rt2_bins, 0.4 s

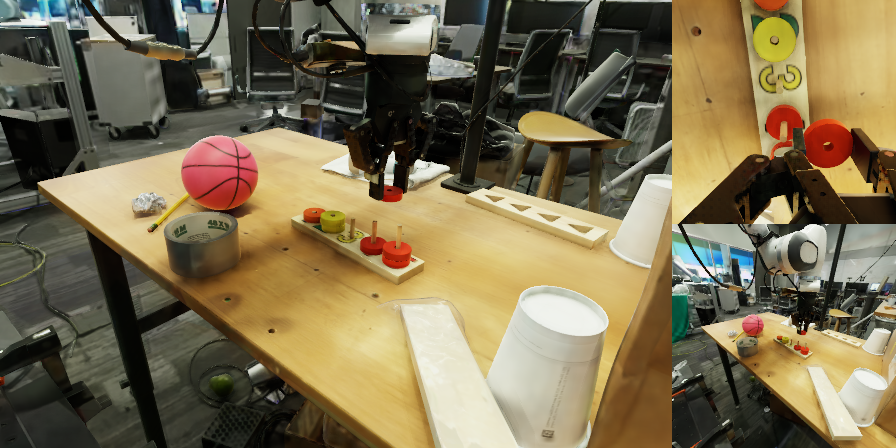R 594 -61 91, 0 0 -100, 99 -17 0, 35. Camera 148 -384 305, 65 61 -44, 69 -72 2

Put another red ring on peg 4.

0 113 126 127 127 127 131 255
